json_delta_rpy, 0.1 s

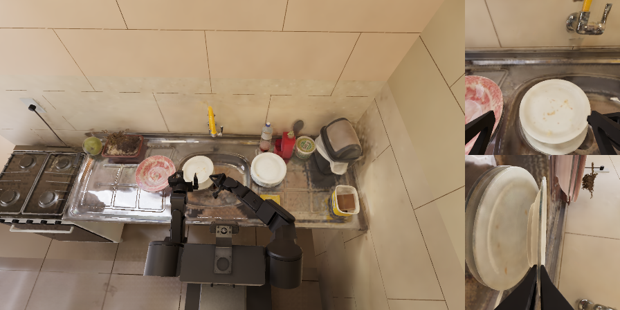R 499 109 26, 47 85 -23, 8 22 97, 4. L 441 226 173, 93 -1 -37, -1 -100 -1, 99. Camera -90 -38 1305, 50 2 -87, 2 -100 -1

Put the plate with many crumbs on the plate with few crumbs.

{"right": {"grip": 0.00}}
